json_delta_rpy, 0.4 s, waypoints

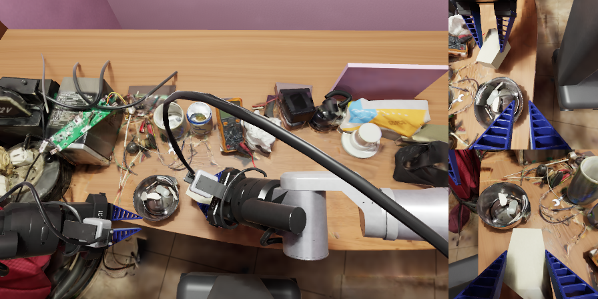R 238 74 72, 21 67 -71, 95 -31 0, 56. L 160 212 104, 10 -71 -69, -98 4 -18, 22. Camera 133 4 703, 32 4 -95, 3 -100 -3

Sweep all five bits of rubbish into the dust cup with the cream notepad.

{"right": {"position": {"x": 2.1, "y": -3.9, "z": -38.0}, "rotation": {"roll": -0.4, "pitch": -0.1, "yaw": 0.0}, "grip": 0.47}, "left": {"position": {"x": 1.1, "y": -0.1, "z": -0.8}, "rotation": {"roll": 0.2, "pitch": 0.1, "yaw": -0.2}}}
